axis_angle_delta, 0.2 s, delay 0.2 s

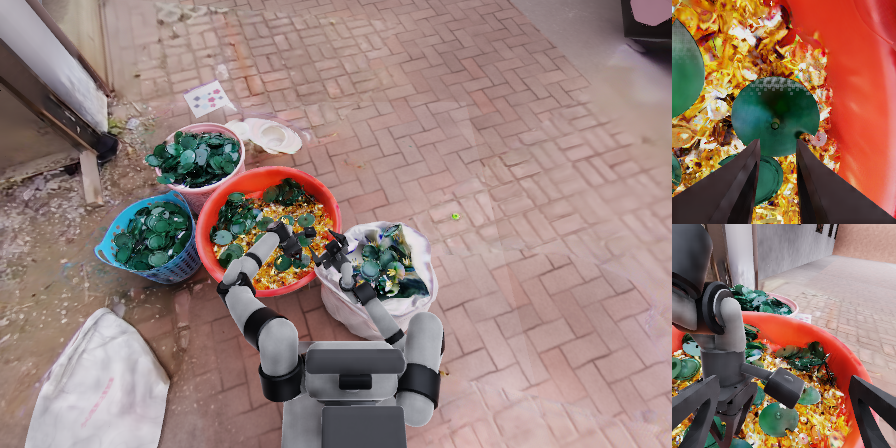R 451 66 639, 81 59 -6, 59 -80 12, 89. L 474 160 460, -20 -28 -94, -91 -30 28, 24. Camera -86 42 1755, 47 -3 -88, -5 -100 1

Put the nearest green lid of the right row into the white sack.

right position: 0.3 -0.2 -0.2; rotation: 0.39 0.04 -0.92 0.7; gripper: 9.0
left position: 0.0 0.0 0.0; gripper: 2.6
